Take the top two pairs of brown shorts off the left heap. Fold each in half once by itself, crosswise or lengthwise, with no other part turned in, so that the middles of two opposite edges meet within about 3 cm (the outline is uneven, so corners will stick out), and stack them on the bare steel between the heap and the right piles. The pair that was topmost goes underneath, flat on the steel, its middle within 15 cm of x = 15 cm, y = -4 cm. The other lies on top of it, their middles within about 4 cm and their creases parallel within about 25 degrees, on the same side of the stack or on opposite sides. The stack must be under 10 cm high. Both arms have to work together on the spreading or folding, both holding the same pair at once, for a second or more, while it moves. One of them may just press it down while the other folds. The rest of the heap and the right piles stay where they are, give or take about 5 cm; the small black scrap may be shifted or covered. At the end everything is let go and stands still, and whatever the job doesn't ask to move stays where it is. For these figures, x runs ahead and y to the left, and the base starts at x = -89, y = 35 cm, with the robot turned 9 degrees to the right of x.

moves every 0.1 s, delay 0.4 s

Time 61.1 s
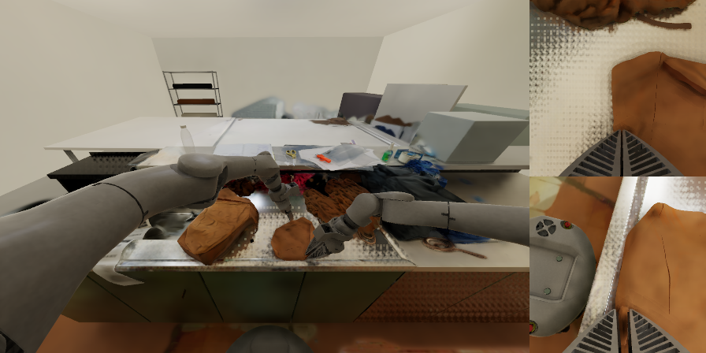C533 R542658341457590503476485596008e625551270 L533653388536593506538492408000e464532319 E500533

hold
hold
hold
L502500504501500501514
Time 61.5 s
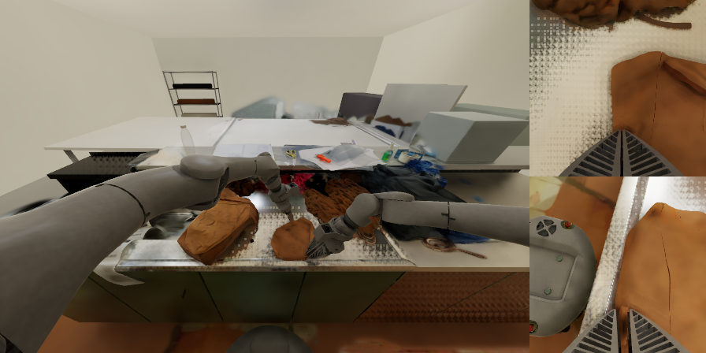C533 R542658340457590503476485596008e625551270 L534654387537593506538491408000e466532318 E500533

L504501505502499501511
L507502505503499501523e501501500
L507503504503499501515
L504506501502499501511
L502506501501499500505
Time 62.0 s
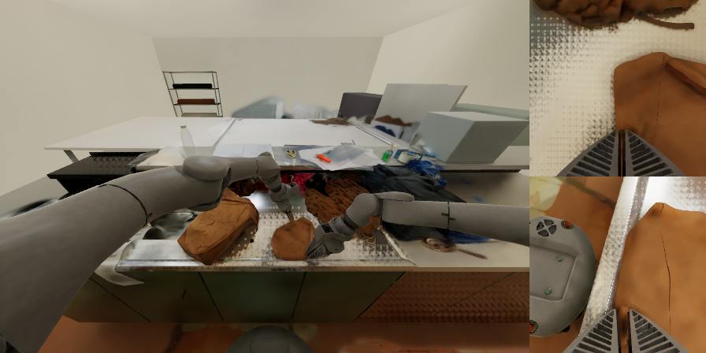C533 R542658340457590503476485596008e625551270 L534654388536593507539492408006e467532318 E500533

L501507500
L500508501
L500506500
L500503500
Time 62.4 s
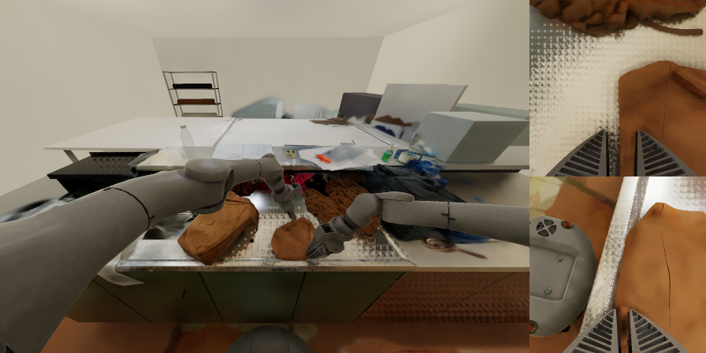C533 R542658340457590503476485596008e625551270 L536655390535593511540496408025e468534317 E500533

Le505500498
hold
L501498502
L501499502
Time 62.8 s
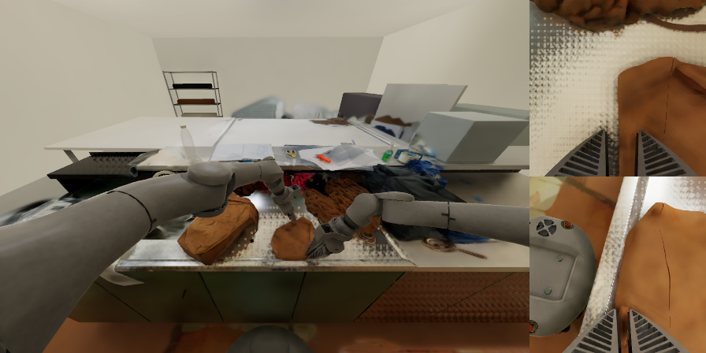C533 R542658340457590503476485596008e625551270 L536657390535593511540496409026e469535317 E500533

L498501501
hold
hold
hold
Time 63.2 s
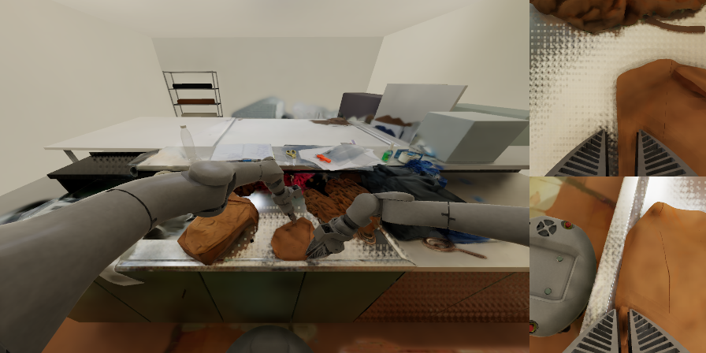C533 R542659340457590503476485596008e625551270 L536657390535593511540496408026e470535317 E500533

hold
hold
L501501500
hold
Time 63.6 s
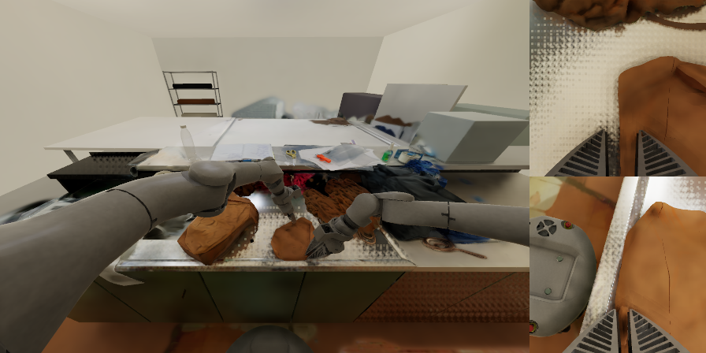C533 R542658340457590503476485596008e625551270 L536658390535593511540496408026e470535316 E500533

hold
hold
L500507499
L500508499
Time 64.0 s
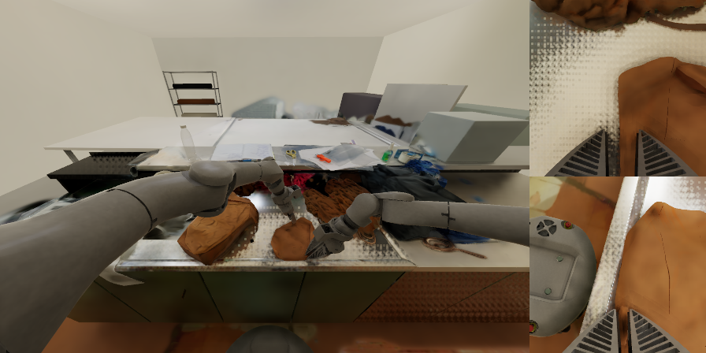C533 R542658340457590503476485596008e625551270 L536658390535593511540496408026e470535316 E500533

L500505499
L500503499
L500502499
hold
L499501499
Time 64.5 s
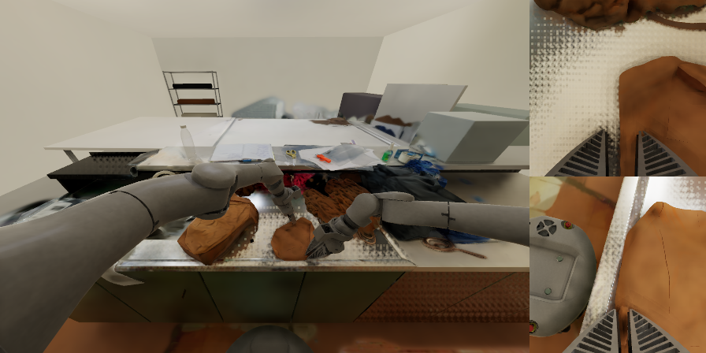C533 R542658340457590503476485596008e625551270 L536659390535593511540496409026e471536316 E500533

hold
L500500500
hold
hold
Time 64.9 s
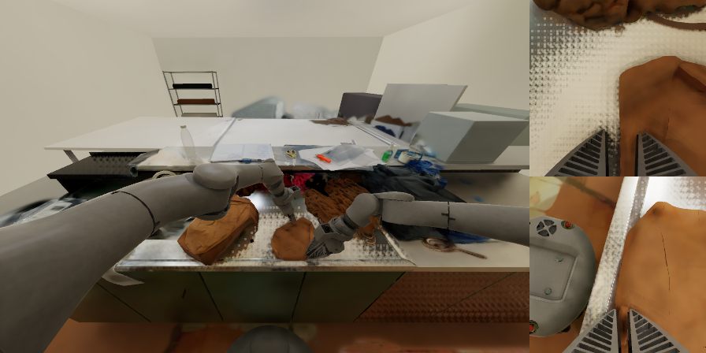C533 R542658340457590503476485596008e625551270 L536659390535593511540496409026e472536316 E500533

hold
hold
hold
hold
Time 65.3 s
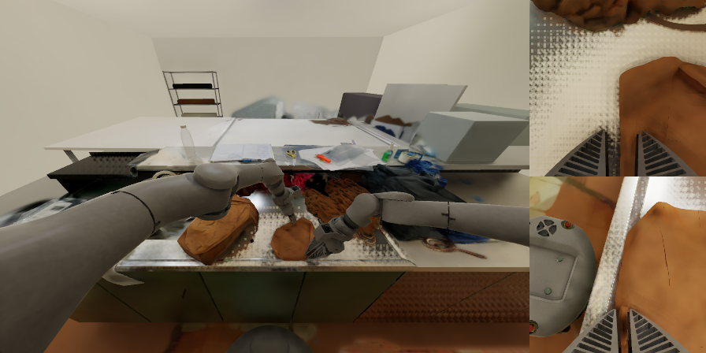C533 R542658340457590503476485596008e625551270 L537659390535593511540496409026e472536315 E500533

hold
L499501500500500500474
L499501500500500500474
L498501502500499500491
L499500501500499500492
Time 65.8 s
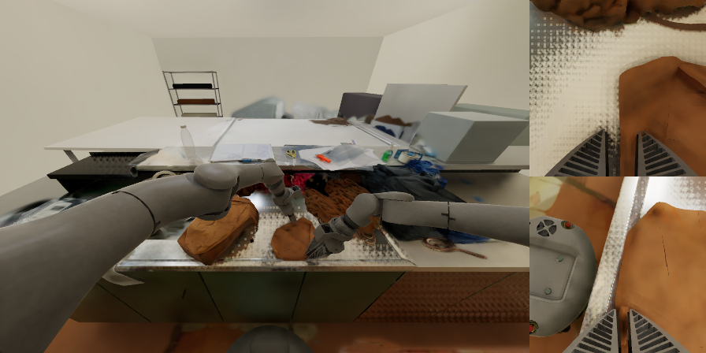C533 R542658340457590503476485596008e625551270 L537659390535593511540496408026e472536315 E500533

L499500501500500500492
hold
hold
hold
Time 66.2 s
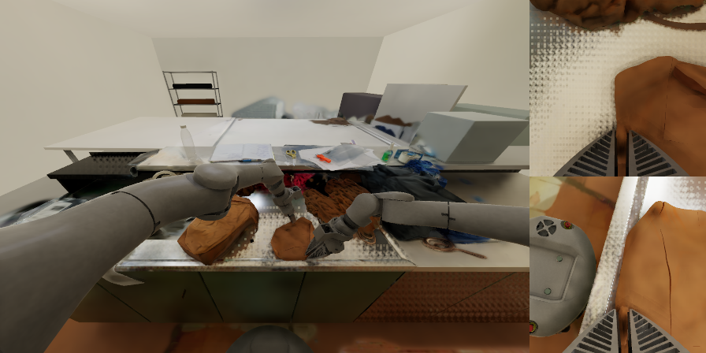C533 R542658341457590503476485596008e625551270 L537659389535593511540496408009e472536315 E500533

hold
hold
R500499500 L498499502
R499498501 L497497502
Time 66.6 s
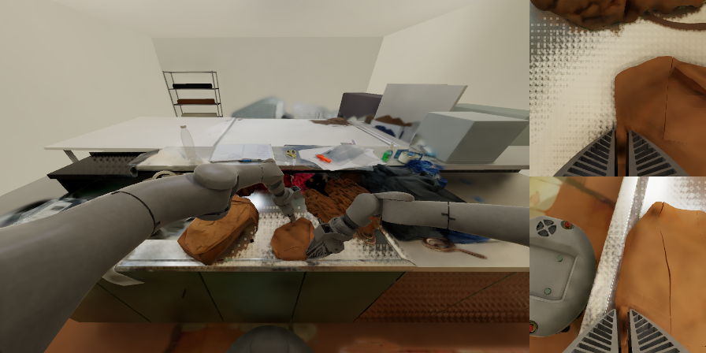C533 R542658341457590503476485596008e625551270 L537659389536593511540495408009e471536316 E500533

R496497503 L494497504501499500492
R494498505500499500492 L491497506
R488498511500498500492 L483498511500497500492e494500503
R484498516500497500492 L478498515500496500492
R482498518500497500492 L475498518500496500492
R481499518500497500492 L475499517500497500492
R482499518501497500492 L476500517500497500492
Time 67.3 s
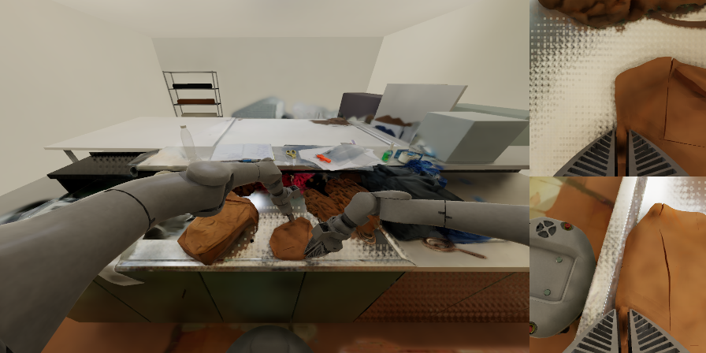C533 R540658342457590503475485596008e624552273 L534658391535593512541496409009e468535317 E500533

R483500516501497500492 L477500515500497500492
R484501515500497500492 L480501514501497500492e500505500
R484501515500497500492 L480502514e501506499
R488500512 L483501511500498500492
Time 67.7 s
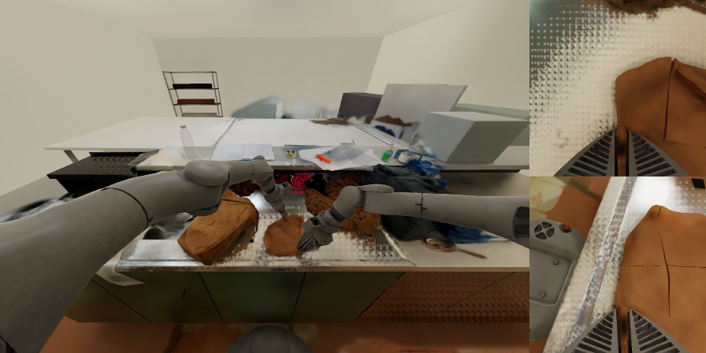C533 R533658348457590501471485595008e619554281 L525658397535593513545495411009e467536317 E500533

R492500508500498500492 L489500509
R496500505500499500514 L495501505e495500502
R499500503 L497501503e494499503
L498502501
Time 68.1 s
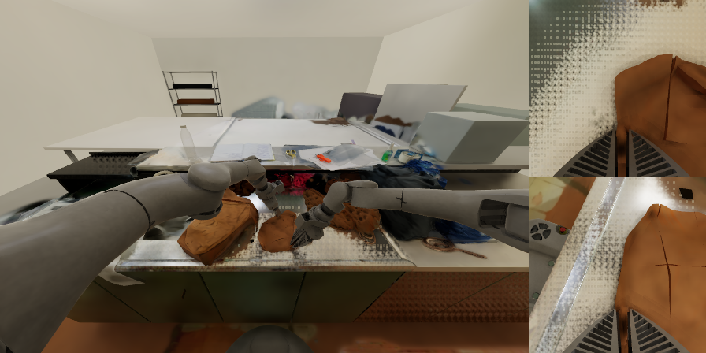C533 R526658353457590499468485594008e614556287 L517658401535593515548496413009e469537317 E500533

R500500502500500500492 L500502499
R500500502500500500491
R500499501501500500494
hold
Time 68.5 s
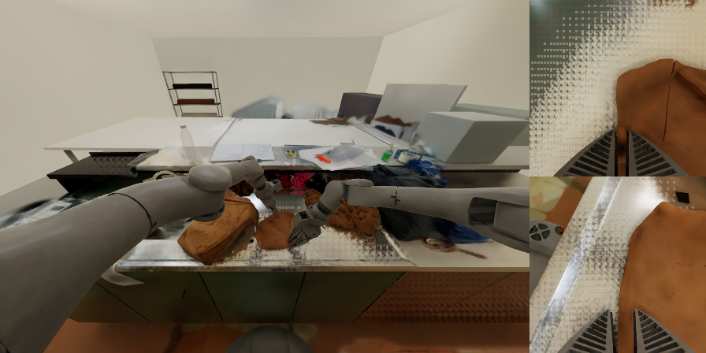C533 R525658354457590498467486593019e613557289 L514658404534593516549497413008e469538316 E500533

hold
R501501502
R501501502500500500512
R501500501500500500512
